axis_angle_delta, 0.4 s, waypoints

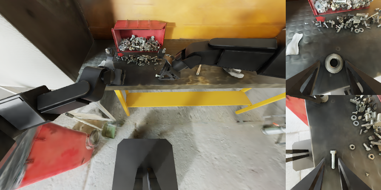R 541 -72 15, 11 56 -82, 98 -20 -1, 33. L 542 155 18, 68 -15 -72, -21 -98 0, 67. Base. Camera 219 23 371, 50 0 -87, 1 -100 0

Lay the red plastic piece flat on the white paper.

right position: 0.2 -1.2 3.0; rotation: 0.21 -0.19 -0.96 4.1; gripper: 3.4
left position: 4.9 0.5 3.6; rotation: -0.03 -0.63 0.78 5.2; gripper: 6.8
base: 0.0 0.0 0.0
